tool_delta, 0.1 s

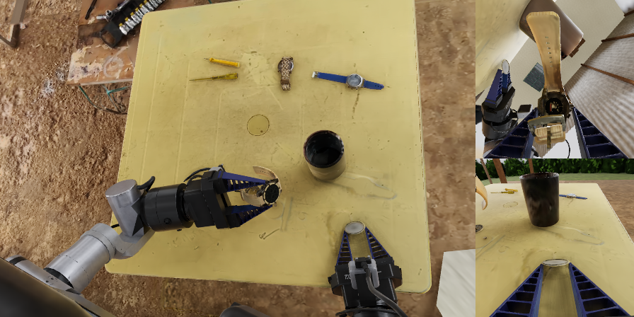R -7 842 109, -14 31 94, 99 1 14, 37. L -163 740 174, 99 -4 11, -10 -74 67, 49. Camera 858, -26 92 30, 96 28 0

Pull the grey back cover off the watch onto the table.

R500500500500500500514 L501499500504504503458
